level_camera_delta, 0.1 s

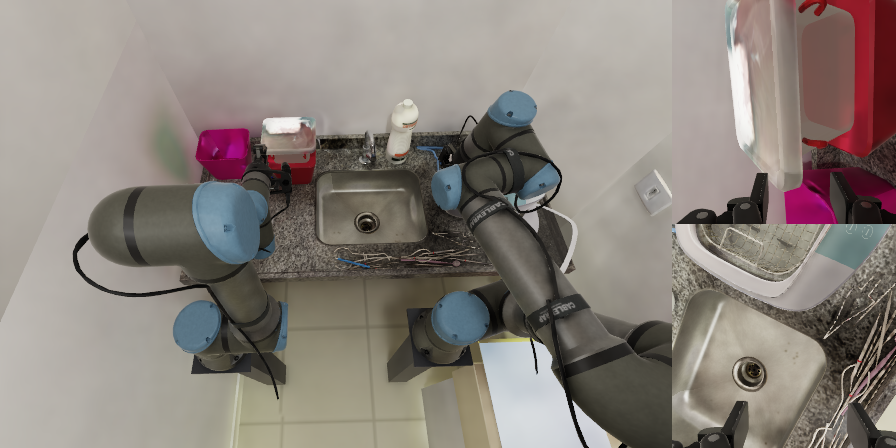R 291 754 542, -8 99 15, 44 17 -88, 69. L -233 804 690, -6 44 90, -3 90 -44, 45. Camera 1017, -2 87 49, 100 2 0

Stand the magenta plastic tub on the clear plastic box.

R500500500500500500499 L447509503467494503501
